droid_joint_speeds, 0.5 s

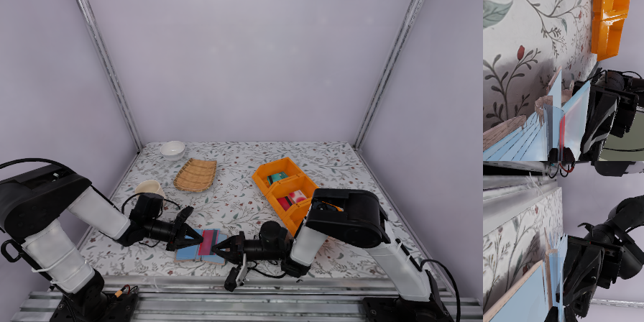R joints 67 134 49 78 -20 -91, 148 99 53, 5 99 -12, 3 12 99, 3. L joints -25 96 17 34 58 -52, 181 157 49, -2 -93 -38, 2 -38 93, 3. Camera -169 8 666, 77 2 -64, 2 -100 -1

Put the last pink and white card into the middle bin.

[0.00, -0.01, 0.00, -0.02, 0.00, 0.00, 1.00, 0.09, -0.06, -0.01, -0.17, 0.07, 0.14, 1.00]
